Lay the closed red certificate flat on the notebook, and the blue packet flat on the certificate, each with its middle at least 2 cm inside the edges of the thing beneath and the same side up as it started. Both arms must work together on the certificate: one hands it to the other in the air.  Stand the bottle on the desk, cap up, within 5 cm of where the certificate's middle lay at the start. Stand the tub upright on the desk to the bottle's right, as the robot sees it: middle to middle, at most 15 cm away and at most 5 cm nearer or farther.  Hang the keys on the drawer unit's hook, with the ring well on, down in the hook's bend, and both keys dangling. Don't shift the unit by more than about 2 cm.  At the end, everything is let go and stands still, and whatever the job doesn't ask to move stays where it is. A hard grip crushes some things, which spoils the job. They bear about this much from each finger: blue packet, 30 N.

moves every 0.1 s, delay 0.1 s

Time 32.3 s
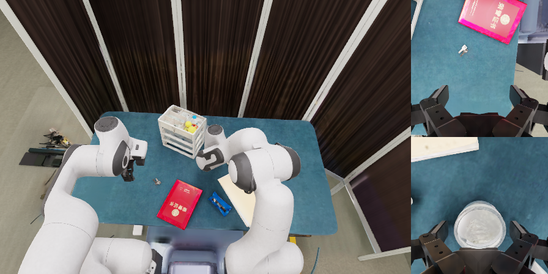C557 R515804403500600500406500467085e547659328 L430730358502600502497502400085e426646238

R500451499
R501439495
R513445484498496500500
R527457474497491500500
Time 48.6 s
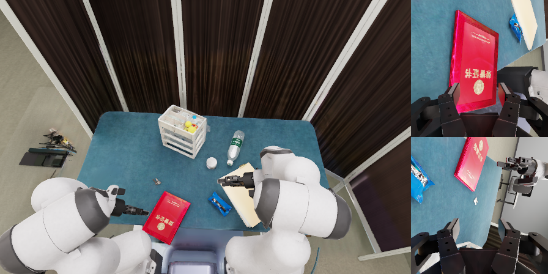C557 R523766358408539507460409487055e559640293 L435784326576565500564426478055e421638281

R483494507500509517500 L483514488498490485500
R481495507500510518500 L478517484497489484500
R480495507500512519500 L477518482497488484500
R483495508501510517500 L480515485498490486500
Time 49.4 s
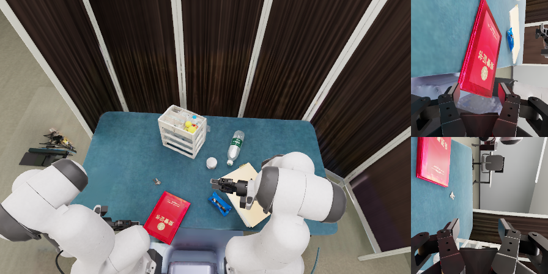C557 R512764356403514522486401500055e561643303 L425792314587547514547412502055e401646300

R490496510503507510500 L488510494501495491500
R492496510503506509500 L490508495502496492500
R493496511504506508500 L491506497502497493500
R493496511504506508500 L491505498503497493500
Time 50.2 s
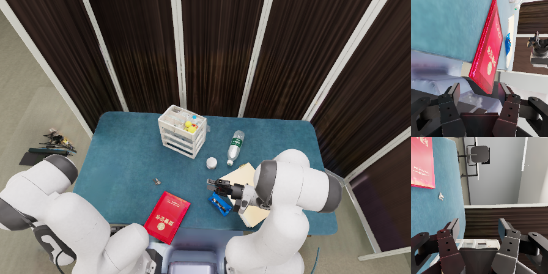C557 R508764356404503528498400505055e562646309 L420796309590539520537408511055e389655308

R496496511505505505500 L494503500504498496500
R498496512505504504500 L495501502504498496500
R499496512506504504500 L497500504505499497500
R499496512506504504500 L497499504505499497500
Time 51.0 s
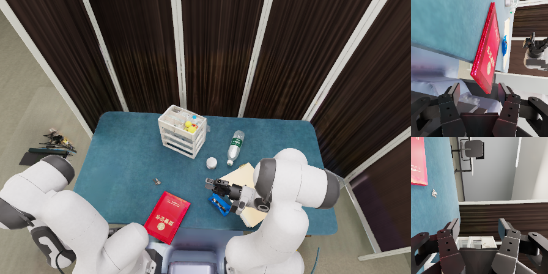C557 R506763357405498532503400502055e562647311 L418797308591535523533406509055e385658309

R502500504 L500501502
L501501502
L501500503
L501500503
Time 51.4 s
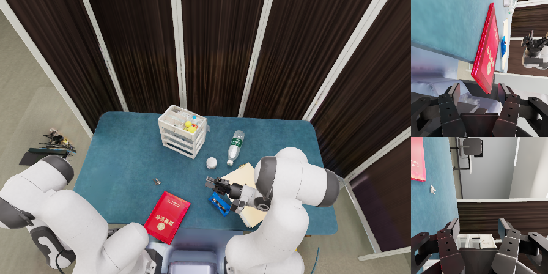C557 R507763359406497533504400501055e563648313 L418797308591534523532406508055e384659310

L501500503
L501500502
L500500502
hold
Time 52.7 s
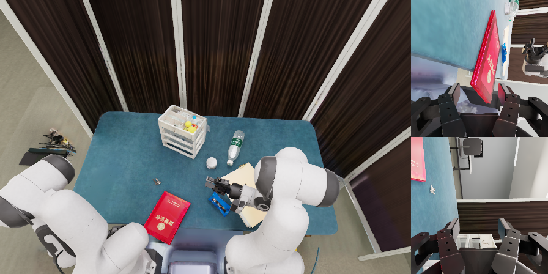C557 R507763359406497533504400501055e563648313 L423799312589534529532406511055e384660311

L525515500
L522514501
L520513502
L515510499
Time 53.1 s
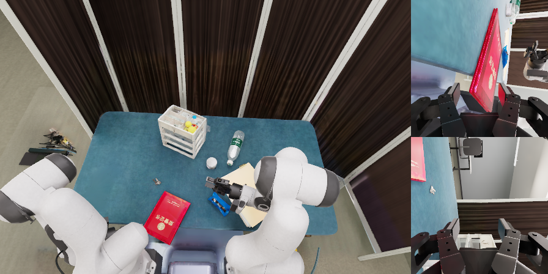C557 R507763359406497533504400501055e563648313 L430802314589533532531406511055e383663314

L509508496
L505506494500501502460
L503505494500501502460
L502505494500501502460
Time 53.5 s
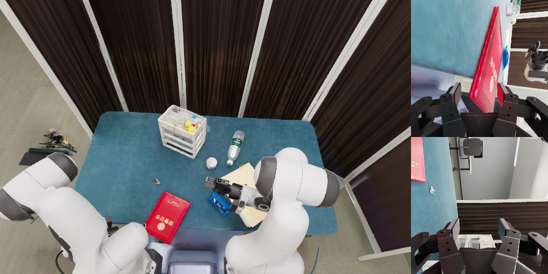C557 R507763358406497533504400501055e563648312 L432803315589533532531405511047e382665315

L502504494500501502460
L502504495499501501466
L502502497499501500475e502502506
L501501498500500500482
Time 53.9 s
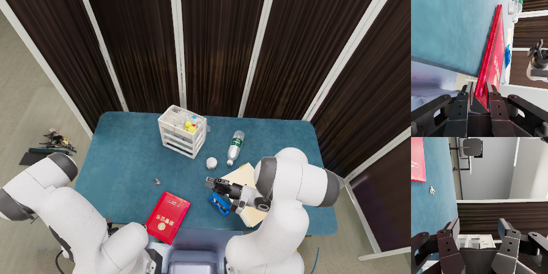C557 R507763358406497533504400501055e563648312 L433804314589534532532406511018e382665315

L500501499500501500482
L501487501501500496482
L501473502502500493490
L502459505504500489490
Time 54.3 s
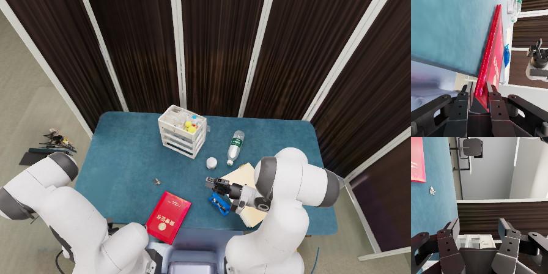C557 R507763358406497533504400501055e563648312 L433803314589532532531405510017e383665316

L502448506504501487490
L500454506503501490485
L502455514502501492486
L505454520502500492488
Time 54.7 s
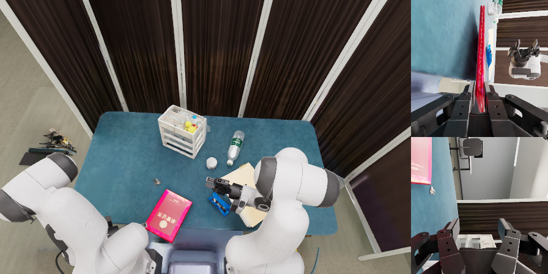C557 R507763358406497533504400501055e563648312 L435794315592521533520402506012e384662314

L506456522502501492489
L512456528502501493489
L515458533501502494489
L518459538501501494490
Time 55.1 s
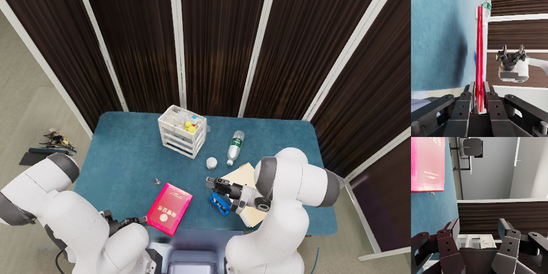C557 R507763358406497533504400501055e563648312 L436785321593515534515401504012e389657311

L520459541501501494490
L520459542501501495490
L520460540501501495490
R496500500500502500500 L519459540501500495490
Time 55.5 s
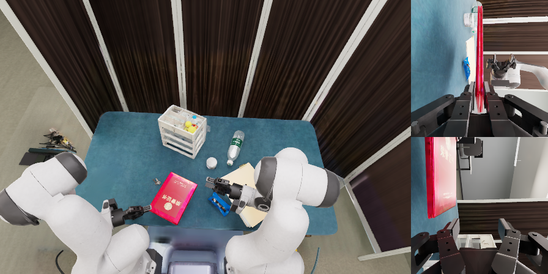C557 R507763358406497533504400501055e563648312 L442778333594511533511401503012e396652309

R492500499500504500500 L518460537501500495490
R490500498500505500500 L516463533500500495490
R489499498500506500500 L513467527500501495490
R488499497501506499500 L511470522500501496490
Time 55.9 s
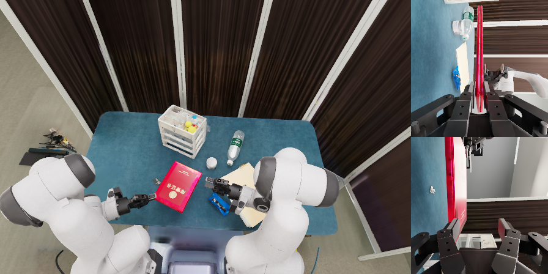C557 R506763358406497535504400502055e562648312 L447771344594508534508400502012e403648307

R489499498501506499500 L508473518500501496490
R490499498502506499500 L506475516500500496490
R491500498502505499500 L505477514500500497490
R493500498503505498500 L504478513500501497490
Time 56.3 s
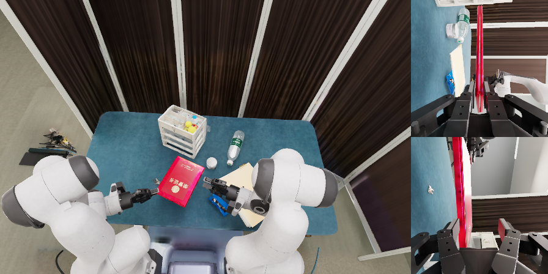C557 R503763358408497538505400504055e561647311 L450768349594507534507400502012e406647306

R493501498503504498500 L504479512500501497490
R493500499503504498500 L504479512500501497490
R493500499503504499500 L504479511500501496490
R494500499503504499500 L503480509500501497490
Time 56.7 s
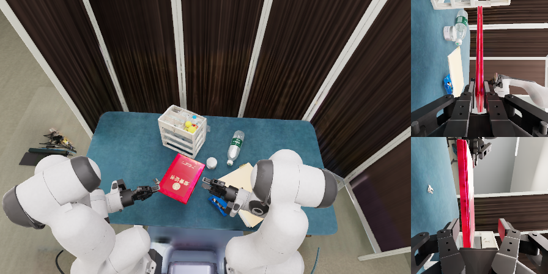C557 R502763358408497540505400504055e560647310 L451766351594506534506400501012e408646305

R495501499503503499500 L502482507500501497490
R496501499503503499500 L501483505500501497490
R497500500503503499500 L501484504500501497490
R497500500503503499500 L501484504500501497490
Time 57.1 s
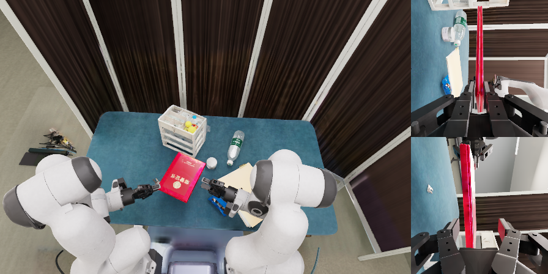C557 R502763358409497541504400503055e560647310 L451765352594506534506400501012e408646305

R497500499 L501484504500501497490
R498500499 L500486503
L499490502
L499495500
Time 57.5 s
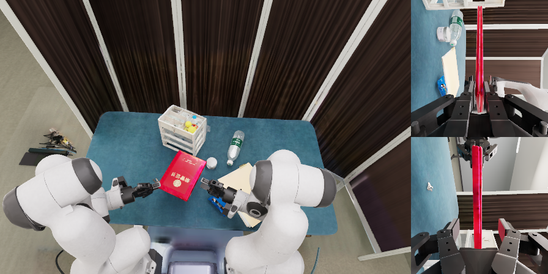C557 R501763357410497543503400501055e559647310 L452762353594504534503400501012e409645304

L499498498
L499501497
L500501497
L500502497
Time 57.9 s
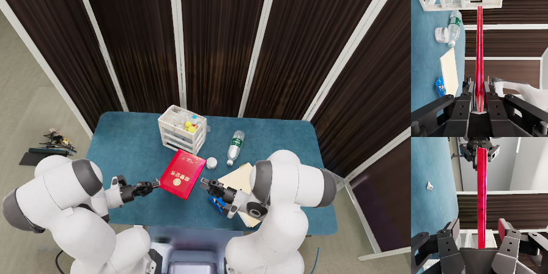C557 R501763358410497543503400501055e559647310 L452761354594504534503400501012e410644302

L500502497
L500502497
L500501498
L500501498
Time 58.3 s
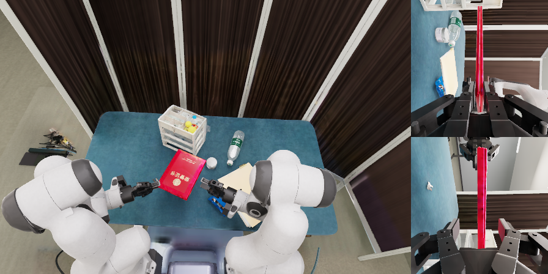C557 R501763358410497543503400501055e559646310 L452761354594503534503400501012e410644302

hold
hold
hold
hold
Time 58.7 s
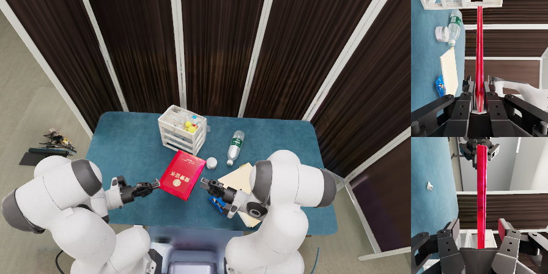C557 R501763358410497543503400501055e559646310 L452761353594503534503400502012e410644302

hold
R492497503500499500500
R484495507500498499500
R477496509
R474497511
R481500509
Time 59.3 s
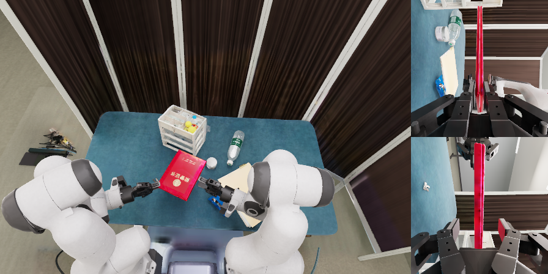C557 R497762359410496543504400499055e558646310 L452761353594503534503400501012e410644302

R490502507
R497503506498499499460
R501504506497500499460
R501504506497500499460
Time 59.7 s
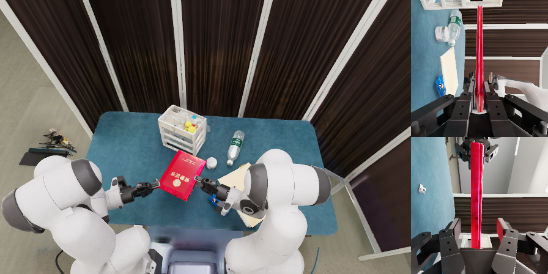C557 R493761359409496542504400498047e556646309 L452761353594503534503400501012e410644302

R501504506497500498460
R500503505498500499466
R500502503499499499475
R499500501500499500484
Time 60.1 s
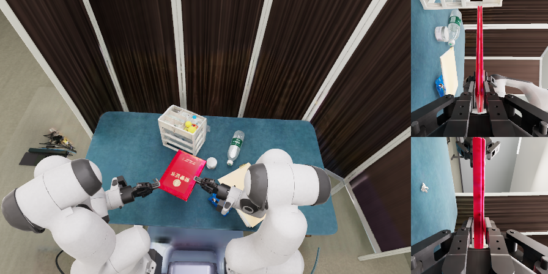C557 R494762361409498542503400500014e556646309 L452761353594503534503400501012e409644303

R499500500500500500489
R500500500500500500489 L500501500500500501539
R500500500500500500489 L501501500500500501539
L501501500500500501537
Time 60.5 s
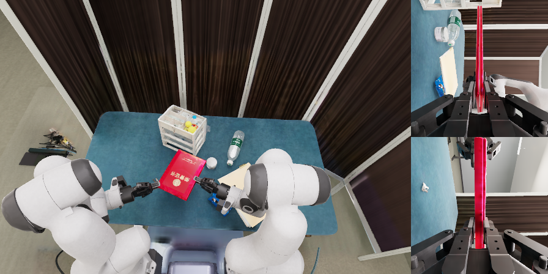C557 R494762361409498542502400501011e556646309 L451761353594503534503400501017e409644303

L501501500500500501529
R512500497500498500490 L487500494500500501521
R525501494500497499490 L473499489499500501513
R528501493501497498490 L470499489
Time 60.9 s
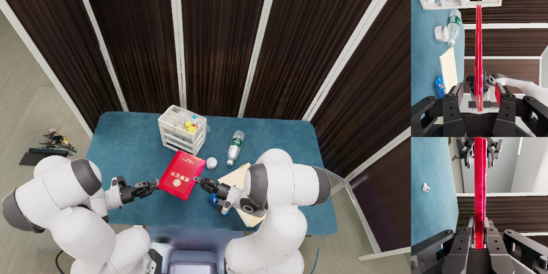C557 R494762361409499541502400501011e556646309 L451761352594503533503400501048e409644302

R538503498501494496490 L470495491501501501535
R544505501501490494490 L476493493503503502535
R546506503501488493490 L481491495504506503532
R549507506501487492490 L494494500506508505524
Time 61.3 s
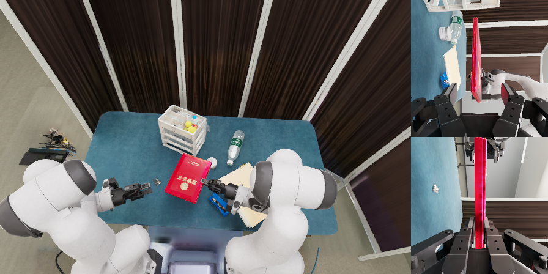C557 R504764359406503535497400501011e560646309 L442761349595505531505400499066e407644301

R550508506501486492490 L505497504508510508515
R547509504501486492490 L513499506509511509507
R548510504500485492490 L520501508510513510500
R548513503500485492490 L522503508510514512500
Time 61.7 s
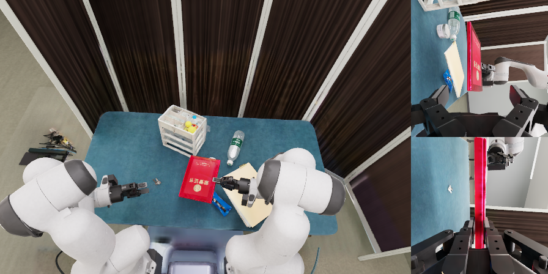C557 R518766361403512522487401499011e564646308 L442760350597507523509401490085e407644301

R547515502499485493490 L521504508510513512500
R548516502499485493490 L520505508510513513500
R549517501499485493490 L519505508510513513500
R548516501499485494490 L518505508510512513500
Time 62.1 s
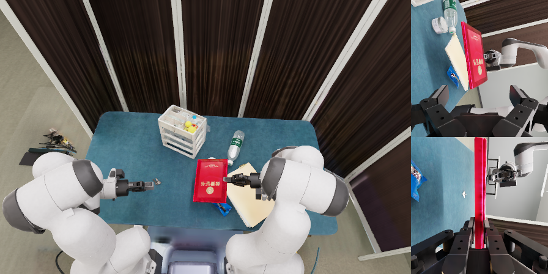C557 R531768363403522508477403496011e567647309 L448761352598513512515404478085e411644302

R549516501499484494490 L518505508510513513500
R550515500498484495490 L518505508511513513500
R549513499498484496490 L518504508511512512500
R550513499498484496490 L518504508511512512500
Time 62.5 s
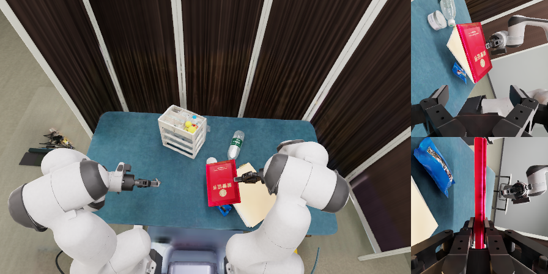C557 R545772365406533495468406491011e570650313 L454763354598521501520408466085e414643302

R551513499498484496490 L518504508511512513500
R550513498497484496490 L517504508511512513500
R551513498497484496490 L518504508511512513500
R552513498496484495490 L518504508511513513500
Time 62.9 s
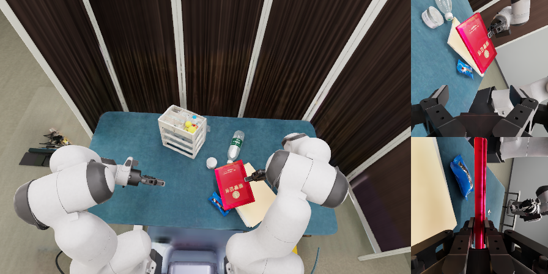C557 R558775366411541482461409486011e573654318 L459764357595530492523414454085e418643302

R549513497496485496490 L517504508511512512500
R544516496496487497490 L519505510512513514500
R538520495496488498490 L521506511514515515500
R527525492496491500490 L524506512515516516500
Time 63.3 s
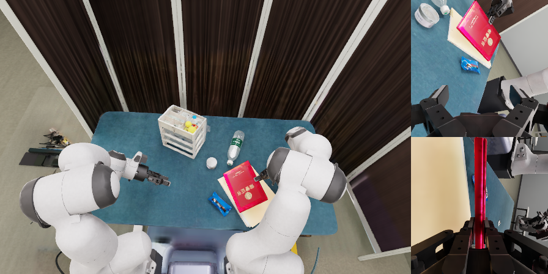C557 R571778368418549470455413481011e575658323 L465766359590541483524422442085e422642302

R518528491497494502490 L525505513516517516500
R514533490499496500534 L526504513517517516500
R515537491502496497534 L525504514517517516500
R513537491504496494532 L524504514517517516500
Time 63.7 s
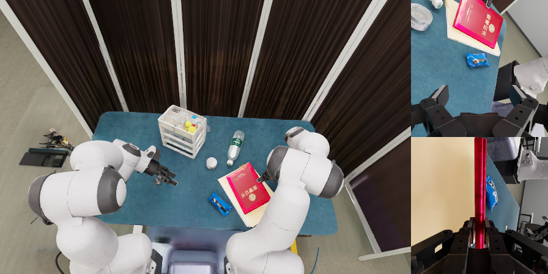C557 R575785369421551467453414481017e577663327 L473768362579555475521436426085e426642301

R510536491504496492523 L524504514517517516500
R514528493506496489515 L524504515517517516500
R519520493507496486507 L524504515517517516500
R523512494508496484500 L524504515517517515500
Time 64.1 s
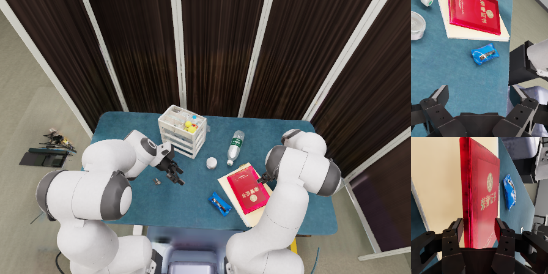C557 R579793371427561469444421477045e576664328 L480771365565570470513451414085e430641300

R526505493508496483500 L524504516517516515500
R521494490507497485500 L524504517517515515500
R515486487506497488500 L525505517516515515500
R511477485505498487500 L527505518516515515500
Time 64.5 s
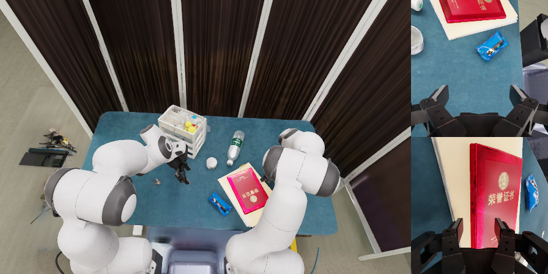C557 R585795375438574474432433470045e573660326 L487772368549583472500468405085e434641299

R511471484505498486500 L528506519516515514500
R509471484505499486500 L531510526516514513500
R507473483504499487500 L533514533515514513500
R495484477503497489533 L532518540513511511500
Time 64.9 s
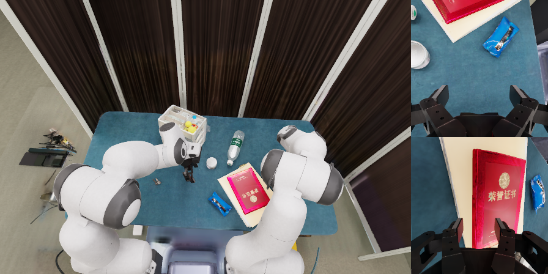C557 R588786376449584479424445465045e569652318 L494774372531593479484483403085e437642301

R484496472502495491533 L532520544511509509500
R475504469501494492530 L531522547509507507500
R479508471500495494521 L523517538507503504500
R474508469500494493513 L521517540506502503500
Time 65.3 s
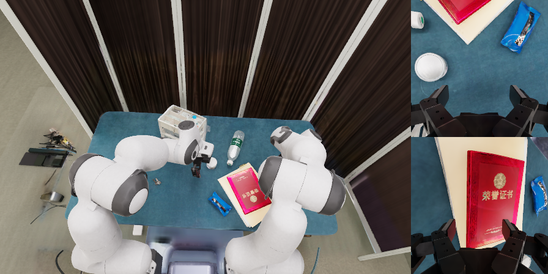C557 R584782374457589482420454461069e564647309 L502779382519597486472492404085e440647311

R470508468501493492505 L521517542506502503500
R464507466502491491500 L523518547507502504500
R470506470501493492500 L522514538505501502500
R469505469501492492500 L522514536505500502500
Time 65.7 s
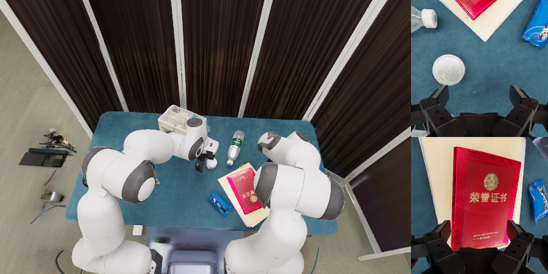C557 R574784371465592481420460456078e561644304 L506784392514598490467495406085e443653320

R468505468502492491500 L521513535505500502500
R464506467503491490500 L521512537506501502500
R473506470502493492500 L519508530505500501500
R471505470502493492500 L515503521503498501500
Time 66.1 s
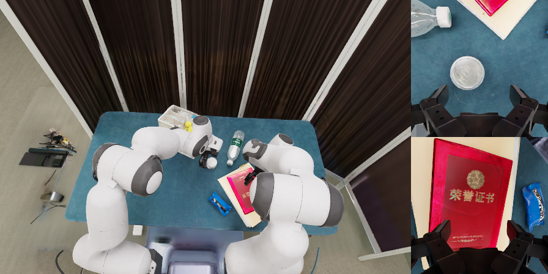C557 R563785367474595482420468449078e557641297 L510789400512599493463497407085e447658326

R471505470502492492500 L511500513503497500500
R467506469502491490500 L509496509502497500500
R475506472502493492500 L507494507502497500500
R473506472502493492500 L507494506502497500500
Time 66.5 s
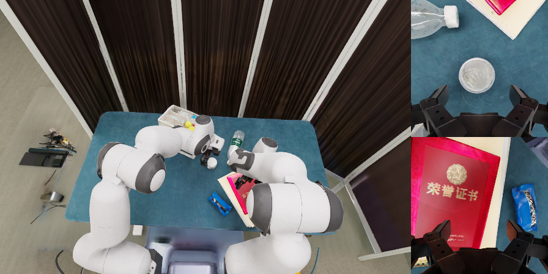C557 R552785362483597483421476443078e554639292 L511791403511599493462498407085e448661329

R472507471502492491500 L506495505502497500500
R468507470502491490500 L504497502
R476507474502493492500 L502499501
R475507474502492492500
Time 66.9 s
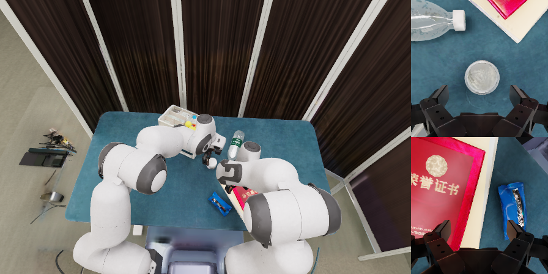C557 R541786358491599485423484438078e552639288 L513790404511599495465499406085e449661328

R477507475502492492500
R476507475502492491500
R477507476502493492500
R488506480501495494500
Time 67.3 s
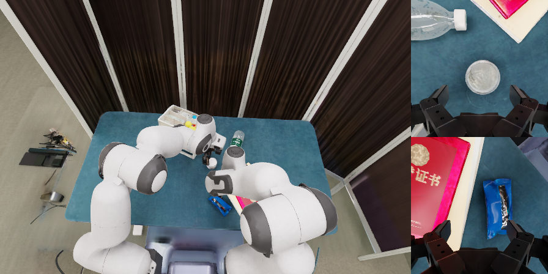C557 R531786354500599488427491433078e549638285 L513790404511599495465500406085e449661328

R493506483500496495500
R497506485500496495500
R497506485500496495500
R496506485500496496500
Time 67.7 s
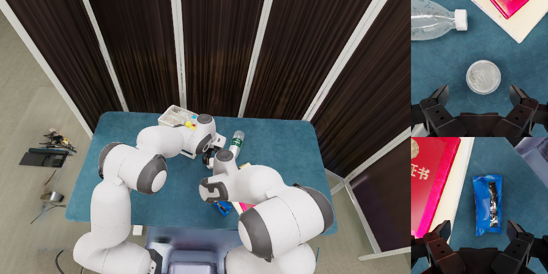C557 R525786352504599490428496430078e548638284 L513790404512599496465500406085e449661328

R497507485500496496500
R499507486500496496500
R500507487500496496500
R500507487499496496500
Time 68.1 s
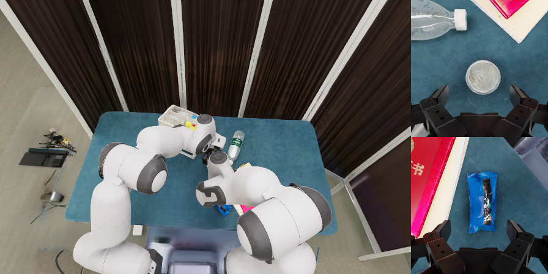C557 R521787351507599491430498429078e547638284 L513790404511599496465500406085e449661328

R501507488499497497500
R504507489499497497500
R507507490499498498500
R508507491499498498500
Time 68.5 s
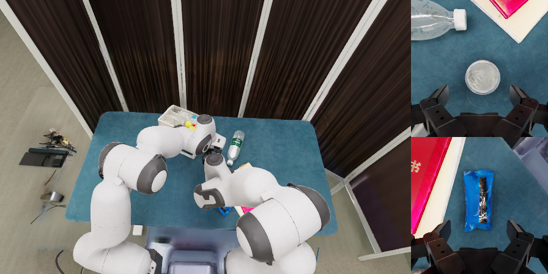C557 R519787350508599492431500428078e546638284 L513790404511599496465500406085e449661328

R509507491498498498500
R509507490498498498500
R508506492
R506504495
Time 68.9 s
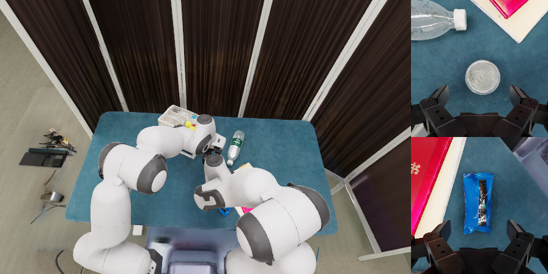C557 R520787348509599491431500427078e546638284 L513790404511599496465500406085e449661328

R504502498
R502501501
R501500502
R501500502
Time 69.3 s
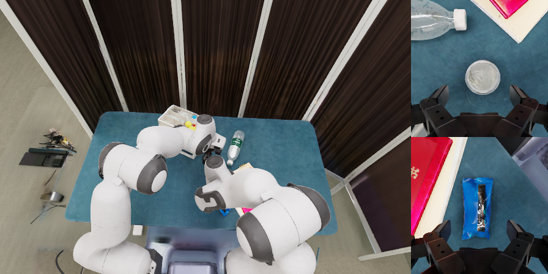C557 R521788347510599490432500427078e546638284 L513790404511599496465500406085e449661328

hold
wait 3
R504514497 L502511496
R509527493 L505523492
R511540490 L507534492
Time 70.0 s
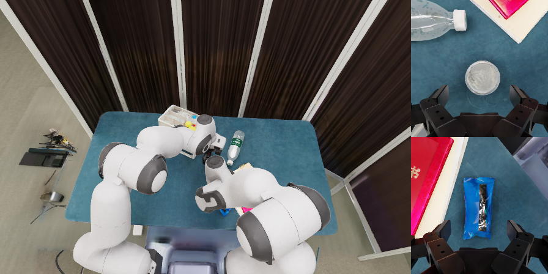C557 R522789347510599491432500426078e546638285 L513790404512599496465500406085e449661328

R511548489 L509542494
R506538492 L508536498
R502528495 L506529501
R500519498 L504522504
